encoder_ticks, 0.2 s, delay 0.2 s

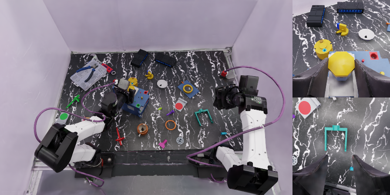R joints -13 55 58 -57 -18 -21, 229 -314 203, 61 17 -77, 26 -97 -1, 41. L joints -30 72 23 42 -4 1, 334 121 165, 89 -44 -12, -45 -89 -1, 40. Camera -178 29 962, 50 1 -87, -1 -100 -1
1900,2673,2711,1397,1840,1809,41,1703,2865,2306,2530,2005,2054,40

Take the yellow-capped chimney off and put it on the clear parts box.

1900,2673,2711,1397,1840,1809,42,1703,2872,2323,2519,2006,2049,0
